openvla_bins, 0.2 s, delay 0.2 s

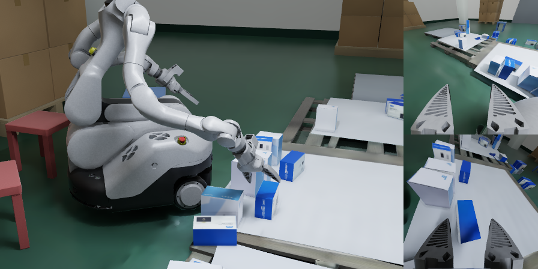R 257 188 1807, 48 58 66, 84 -7 -54, 119. L -45 -192 2396, 74 52 43, 28 35 -89, 119. Base. Camera 948, 0 -94 -34

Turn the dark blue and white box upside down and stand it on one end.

132 134 134 129 128 128 253 128 128 128 128 128 128 252 128 128 128
